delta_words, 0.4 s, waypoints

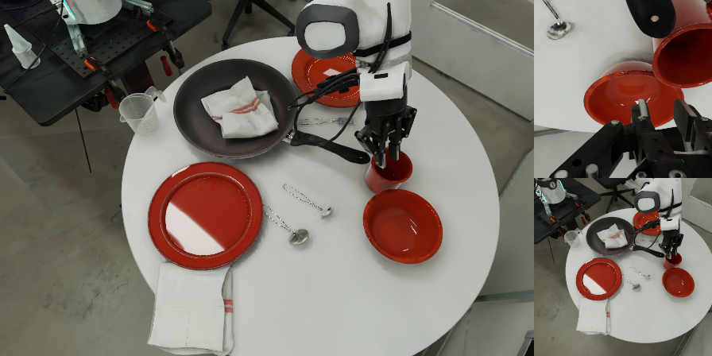R 251 591 352, 25 87 -43, 86 1 51, 30. Camera 741, 1 89 46, 100 -1 0

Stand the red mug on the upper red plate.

R right 3 down 84 away 3 tipaway 0 open 1
